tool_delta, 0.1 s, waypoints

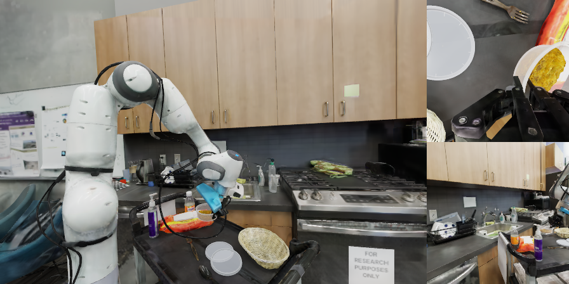R -18 382 808, -29 88 38, -54 -48 69, 11. Camera 495, 0 4 100, 100 5 0

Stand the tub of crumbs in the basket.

R487459479499500500501
